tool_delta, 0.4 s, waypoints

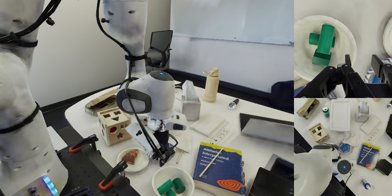R 34 502 488, -2 100 3, -61 -4 79, 39. Camera 622, -1 44 90, 100 2 0

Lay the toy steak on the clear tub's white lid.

R525663556492503468538
